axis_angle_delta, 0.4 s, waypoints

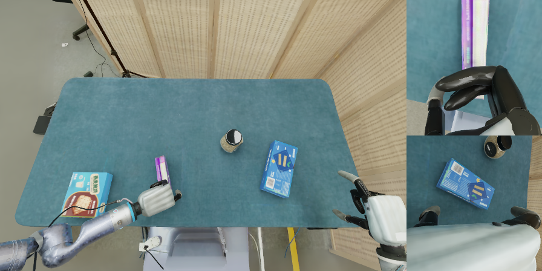R 299 -401 240, 50 34 -80, 83 8 56, 104, tips 1 72 132, -8 165 132, -17 81 89, -32 82 77, -48 76 69. L 293 122 69, 6 0 -100, 27 -96 1, 81, tips 14 78 132, 28 150 142, 39 79 103, 47 79 80, 67 76 77. Camera 268 -17 741, 36 0 -93, 2 -100 1

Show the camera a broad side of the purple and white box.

left position: 0.0 -0.1 -2.4; rotation: 0.89 0.45 -0.03 0.8; gripper: 4.4; thumb: -0.2 0.9 -0.7; index: 0.2 -1.3 0.1
